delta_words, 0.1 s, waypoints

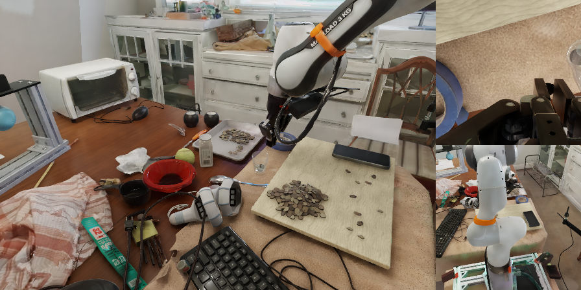R 168 405 703, -6 99 9, -75 1 -66, 13. Camera 501, 0 51 86, 100 0 0

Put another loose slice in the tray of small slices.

R left 48 up 4 away 34 tipnear 2 cw 1 close 13
